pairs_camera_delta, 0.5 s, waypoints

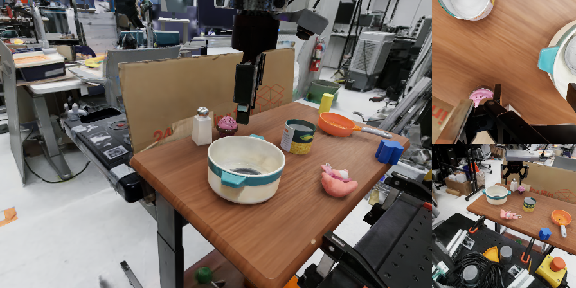R 57 -57 470, -5 88 48, -26 45 -85, 76. Camera 264, 6 -88 -48

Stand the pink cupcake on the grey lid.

position x=-22 y=-25 z=+55 rotation rx=+0.6 ry=-8.9 rz=-4.4 grip=-1
